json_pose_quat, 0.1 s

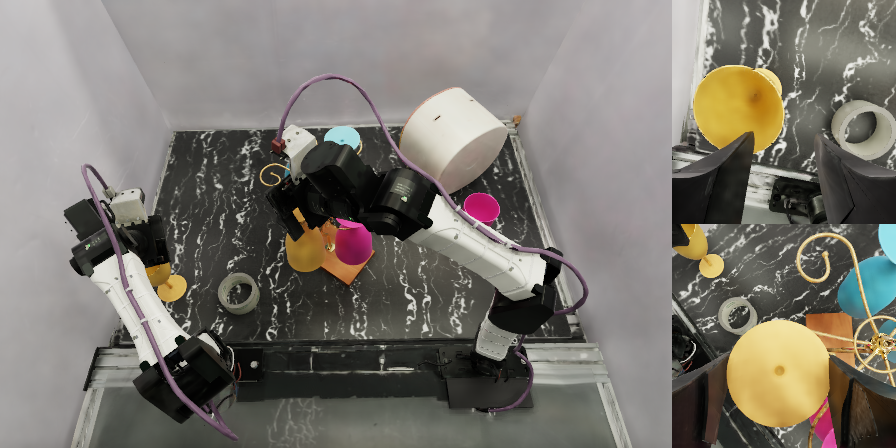R 206 96 372, 52 68 -52, 77 -63 -5, 75. L 193 423 204, 56 12 -82, 22 -98 0, 47. Camera -185 8 959, 51 2 -86, -1 -100 -3
{"right": {"position": [0.206, 0.096, 0.372], "rotation": [0.229, -0.793, -0.362, -0.433], "gripper": 0.075}, "left": {"position": [0.193, 0.423, 0.204], "rotation": [0.033, -0.947, -0.105, -0.300], "gripper": 0.047}}

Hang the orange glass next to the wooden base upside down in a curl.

{"right": {"rotation": [0.229, -0.793, -0.363, -0.433], "gripper": 0.055}, "left": {"rotation": [0.033, -0.948, -0.104, -0.300], "gripper": 0.046}}
